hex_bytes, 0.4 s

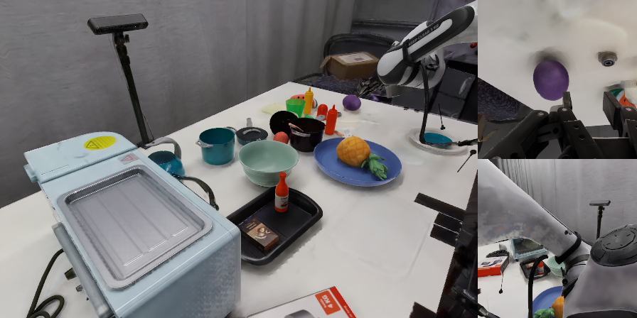R 478 383 1059, -20 76 61, -93 5 -37, 38. Camera 498, -1 54 84, 100 1 0

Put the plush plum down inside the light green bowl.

7D36DFA0C87359D8F100B
